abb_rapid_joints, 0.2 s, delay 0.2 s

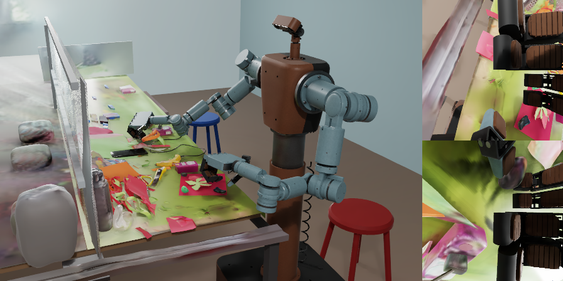R joints 129 -61 32 38 -44 -53 -88, 512 -707 7, -32 -21 -93, -39 92 -8, 14, tips -72 -81 101, -71 -103 107, -49 -115 106, -14 -82 62, 5 -92 54. L joints -100 -81 -116 88 -93 -97 -91, 402 232 141, 7 -3 -100, 65 -76 7, 47, tips -74 76 107, -78 131 114, -56 143 112, -12 82 60, 8 92 53. Camera 946 1615 842, -32 -88 -34, -94 34 0
T_ROB_R: MoveAbsJ [128.8,-61.2,32.4,38.3,-44.0,-53.3,-87.9], vmax, fine, tool0;
T_ROB_R: g_MoveTo 14.4;
T_ROB_R: Set_thumb [-71.7,-80.6,100.7];
T_ROB_R: Set_index [-70.6,-103.3,106.5];
T_ROB_R: Set_middle [-48.7,-114.9,105.7];
T_ROB_R: Set_ring [-14.3,-81.9,61.7];
T_ROB_R: Set_little [5.4,-92.4,53.7];
T_ROB_L: MoveAbsJ [-100.2,-81.3,-115.9,87.5,-93.4,-96.8,-90.8], vmax, fine, tool0;
T_ROB_L: g_MoveTo 46.8;
T_ROB_L: Set_thumb [-74.0,75.6,106.7];
T_ROB_L: Set_index [-78.5,130.6,113.5];
T_ROB_L: Set_middle [-56.0,143.5,112.4];
T_ROB_L: Set_ring [-12.0,82.0,60.3];
T_ROB_L: Set_little [8.3,91.6,53.1];

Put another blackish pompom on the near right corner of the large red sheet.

T_ROB_R: MoveAbsJ [128.9,-61.2,32.5,38.0,-44.1,-53.0,-87.6], vmax, fine, tool0;
T_ROB_R: g_MoveTo 5.6;
T_ROB_R: Set_thumb [-71.1,-83.1,97.5];
T_ROB_R: Set_middle [-44.4,-103.3,97.8];
T_ROB_R: Set_little [5.4,-92.3,53.6];
T_ROB_L: g_MoveTo 49.6;
T_ROB_L: Set_thumb [-73.6,76.0,106.3];
T_ROB_L: Set_index [-78.4,130.3,113.5];
T_ROB_L: Set_middle [-55.9,143.1,112.4];
T_ROB_L: Set_ring [-12.1,82.3,61.0];
T_ROB_L: Set_little [8.3,91.5,52.9];
